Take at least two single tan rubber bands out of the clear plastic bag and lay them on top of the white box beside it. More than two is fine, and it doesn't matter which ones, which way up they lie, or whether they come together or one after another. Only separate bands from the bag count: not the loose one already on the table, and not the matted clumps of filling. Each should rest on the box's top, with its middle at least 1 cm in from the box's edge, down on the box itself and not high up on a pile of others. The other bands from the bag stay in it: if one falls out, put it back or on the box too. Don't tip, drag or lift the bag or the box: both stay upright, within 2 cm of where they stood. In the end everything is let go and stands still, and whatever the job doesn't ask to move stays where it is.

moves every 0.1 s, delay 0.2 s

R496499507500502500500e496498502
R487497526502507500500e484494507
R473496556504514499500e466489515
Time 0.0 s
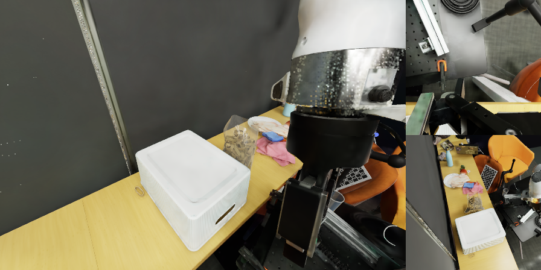C535 R537562276501594467431477431088e644469256

R461495595507522498500e445484528
R454498632508530496500e426482544
R463501607505523496500e436486540
R468509628506527494500e428490554
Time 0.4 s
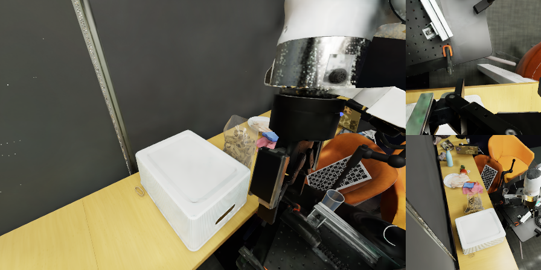C535 R530560296494596474420480443088e637467260

R478517652509532493500e426497566
R484513622508525494500e443500553
R497520642508528494500e442508564
R513527655510531493500e445515572
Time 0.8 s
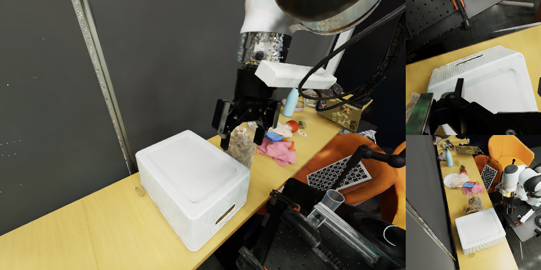C535 R524564334492598484407487466088e620465273

R512520622509524494500e459514557
R525526628509525493500e461520562
R533528622509524492500e467524562
R537527615509523492500e473525559
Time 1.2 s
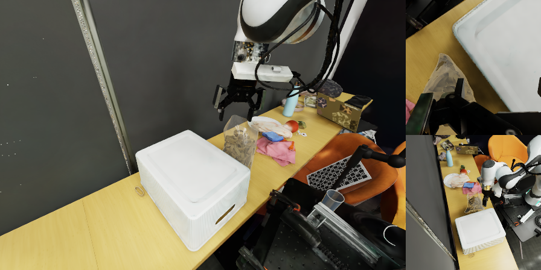C535 R529571372494600494401493491088e608467289

R530522590507517494500e480522548
R515514555504510496500e487516532
R502504529503505498500
R495497513502503499500
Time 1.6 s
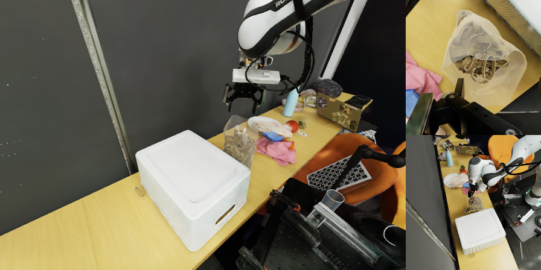C535 R541579400499600501400499509088e602472301

R494494507
R497494506
R499496505
R500497504
